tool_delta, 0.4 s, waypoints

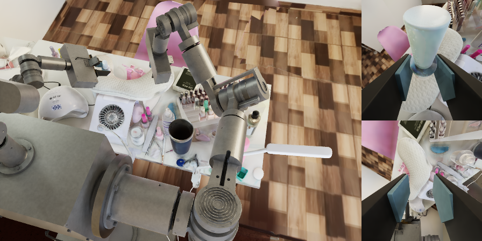R -91 754 645, -17 94 29, 23 32 -92, 32. L -295 827 714, 61 65 45, 38 26 -89, 30. Camera 1049, 0 86 51, 100 0 0

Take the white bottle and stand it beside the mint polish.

R504503496500499500500 L436394500510498473489
